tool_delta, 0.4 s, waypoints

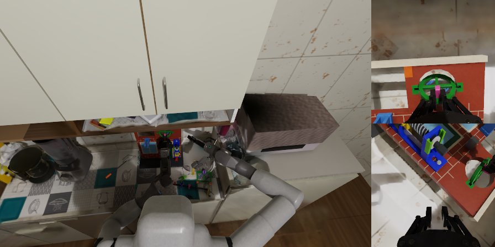R 48 933 659, -62 34 71, -67 -70 -24, 19. L -102 912 647, -6 -25 97, 100 -1 6, 9. Camera 1231, 2 77 63, 100 -2 0

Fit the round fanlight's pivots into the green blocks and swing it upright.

R500500500500500500501 L486501498499530500491
